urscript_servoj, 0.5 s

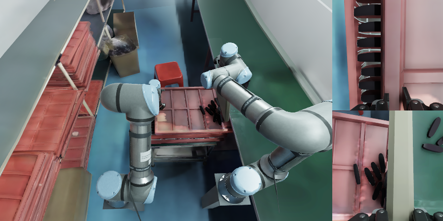R joints -71 -95 -104 -65 76 12, 566 -319 470, 17 -20 -97, 9 -97 21, 25. L joints -96 -129 -105 -36 90 -7, 578 110 166, -1 0 -100, 1 -100 0, 21. Camera -158 44 1292, 55 0 -84, -3 -100 -1
servoj([-1.2428, -1.6540, -1.8232, -1.1382, 1.3313, 0.2040]) # right
rq_move(182) # right
servoj([-1.6801, -2.2527, -1.8361, -0.6292, 1.5744, -0.1203]) # left
rq_move(193) # left

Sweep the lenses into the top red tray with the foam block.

servoj([-1.3493, -1.6993, -1.6011, -1.2602, 1.3620, -0.0410]) # right
rq_move(255) # right
servoj([-1.6230, -2.2383, -1.8707, -0.6085, 1.5747, -0.0632]) # left
rq_move(254) # left
